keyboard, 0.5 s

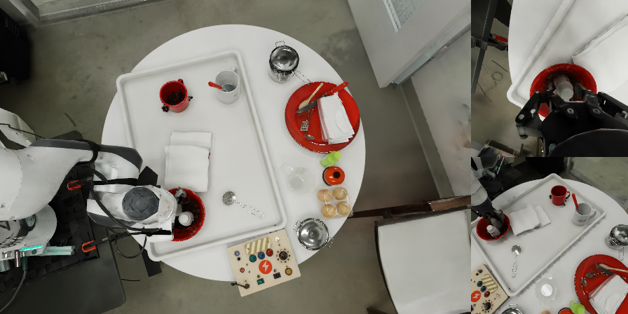R -197 973 41, -1 100 1, 63 0 77, 57. Camera 1032, 0 98 21, 100 0 0

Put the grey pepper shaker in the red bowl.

> d1 r70 x1
